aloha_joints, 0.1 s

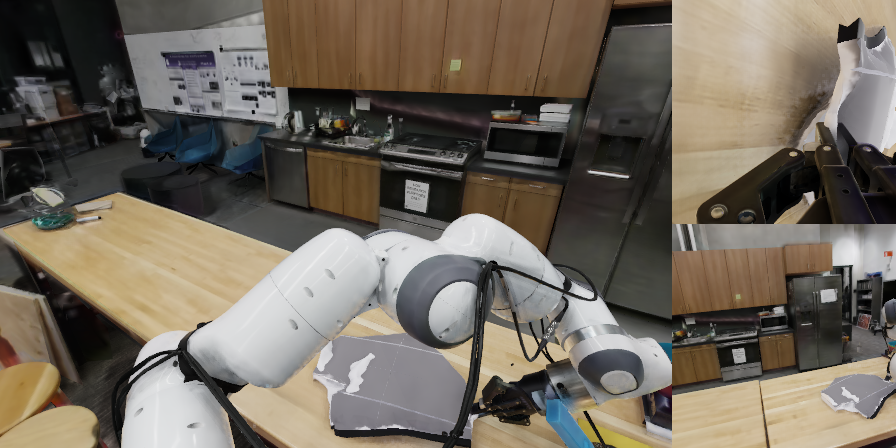R joints -34 56 -15 -78 32 80 -77, 431 -293 49, -24 76 -60, -20 57 80, 9. Camera -125 -302 742, 77 46 -44, 50 -87 -4
[-0.599, 0.973, -0.260, -1.355, 0.566, 1.401, -1.351, 0.10]

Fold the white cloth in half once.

[-0.592, 0.967, -0.268, -1.362, 0.553, 1.419, -1.339, 0.00]
